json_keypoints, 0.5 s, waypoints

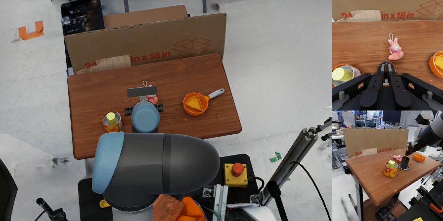R 583 67 104, 58 0 -82, 0 -100 0, 5. Camera -124 81 1364, 48 -6 -88, -13 -99 0
{"arm": {"points": [513.8, 67.5, 201.6, 583.1, 80.0, 103.6, 583.2, 54.8, 103.7]}}

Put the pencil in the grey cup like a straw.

{"arm": {"points": [512.7, 67.6, 195.6, 581.8, 77.6, 97.5, 581.9, 57.6, 97.5]}}
